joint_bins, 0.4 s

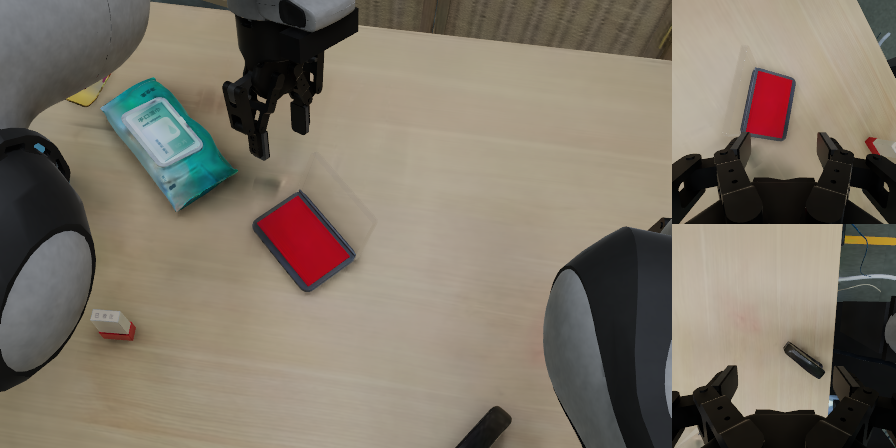R joints 0 -41 1 -154 -1 113 45, 330 -250 309, 0 -2 -100, -100 -3 0, 80. L joints -8 31 -3 -91 -8 99 66, 567 104 175, -41 -8 -91, -80 51 31, 55. Camera 115 -35 893, 44 7 -90, 16 -99 0

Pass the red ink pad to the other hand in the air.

128 128 128 128 128 128 128 255 126 163 125 179 129 103 133 175
